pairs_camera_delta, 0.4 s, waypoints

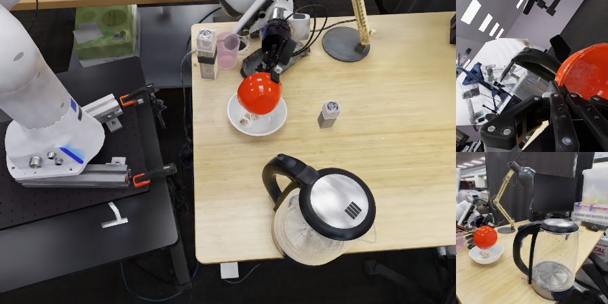R 107 -171 707, -12 84 -53, -56 38 74, 4. Camera 709, 0 -45 -89

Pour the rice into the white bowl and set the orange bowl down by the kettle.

position x=+14 y=+34 z=-25 rotation rx=+22.1 ry=-1.5 rz=+0.6 grip=-4
